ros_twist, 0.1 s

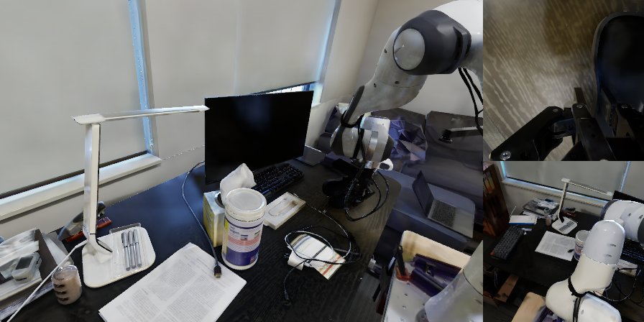R 316 -370 34, -5 2 -100, 88 -47 -5, 23. Camera 235 553 596, 50 -73 -47, -80 -60 8

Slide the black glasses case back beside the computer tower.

twist: {linear: {x: 0.000, y: 0.002, z: -0.004}, angular: {x: 0.00, y: 0.00, z: 0.00}}
gripper: {position: 0.023}
